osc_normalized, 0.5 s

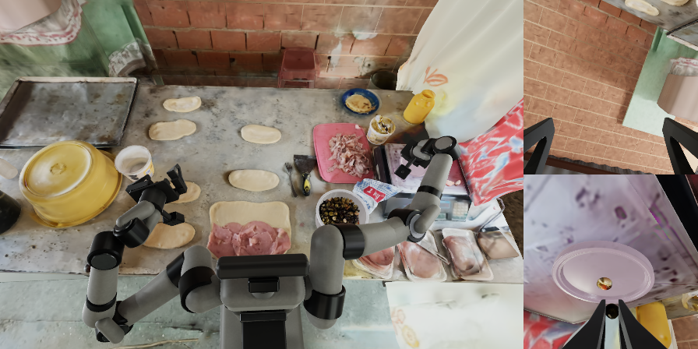R 454 -614 177, 25 -32 -92, 74 67 -3, 10. L 275 255 445, 94 -1 -34, -11 94 -33, 89. Camera -133 16 1102, 51 -3 -86, -5 -100 1

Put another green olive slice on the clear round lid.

[-0.029, -0.116, -0.132, -0.007, -0.039, -0.037, 0.82, 0.000, 0.000, 0.000, 0.000, 0.000, 0.000, -0.97]
